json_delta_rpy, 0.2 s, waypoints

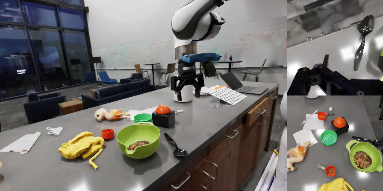R 350 -34 211, -13 7 -99, 36 93 2, 88. Camera 27 487 397, 74 -62 -25, -66 -75 -8

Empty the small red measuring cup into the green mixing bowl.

{"arm": {"position": {"x": 37.9, "y": 26.1, "z": -5.9}, "rotation": {"roll": -0.5, "pitch": -0.8, "yaw": -3.3}}}
